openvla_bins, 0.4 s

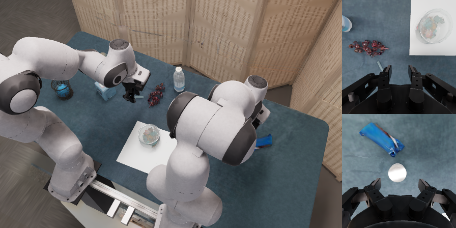R 303 60 1287, 0 53 85, -64 65 -40, 82. L -164 -82 1316, 7 52 85, -36 81 -46, 38. Camera 1249, 0 -51 -86

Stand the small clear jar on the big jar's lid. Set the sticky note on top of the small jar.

129 129 128 129 128 128 245 117 106 171 122 104 45 113
